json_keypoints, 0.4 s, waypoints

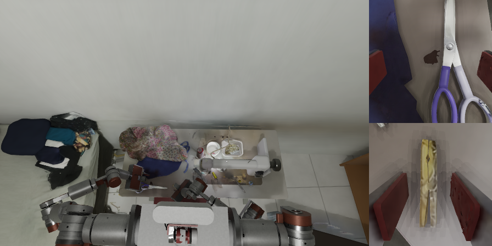R 236 63 23, 24 30 -92, 79 -62 0, 35. L 272 270 59, -2 -54 -84, -100 4 0, 77. Camera 28 -12 1475, 44 3 -90, 4 -100 -1
{"right": {"points": [207.9, 26.7, 133.7, 214.5, 80.3, 23.1, 257.8, 46.2, 22.9]}, "left": {"points": [275.0, 334.9, 159.7, 223.8, 272.1, 58.8, 320.5, 268.5, 58.5]}}

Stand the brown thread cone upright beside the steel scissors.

{"right": {"points": [200.8, 17.3, 171.8, 207.7, 70.7, 61.2, 250.3, 36.9, 60.9]}, "left": {"points": [358.9, 279.1, 196.0, 302.1, 205.1, 104.4, 405.7, 198.2, 104.5]}}
